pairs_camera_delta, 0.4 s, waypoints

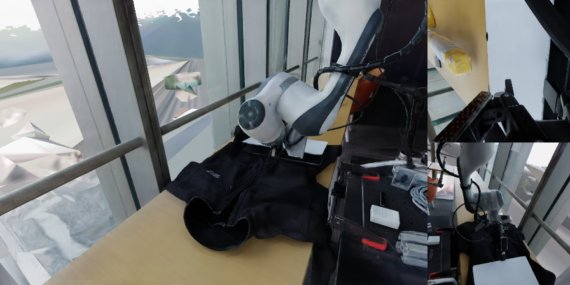R 253 0 762, 50 19 84, -24 97 -8, 40. Camera 418, -9 -91 -41

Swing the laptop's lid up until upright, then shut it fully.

position x=+0 y=+5 z=+1 rotation rx=-0.6 ry=-0.1 rz=+0.1 grip=-1
